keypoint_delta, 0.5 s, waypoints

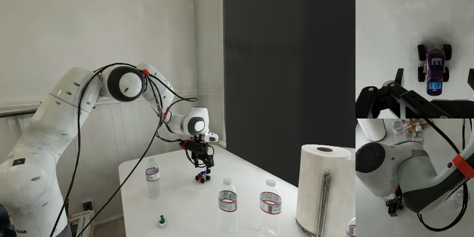R 105 459 864, 1 100 -2, -57 2 82, 88. Camera 521, -1 19 98, 100 6 0

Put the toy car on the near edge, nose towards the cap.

R505515507502503505497499501
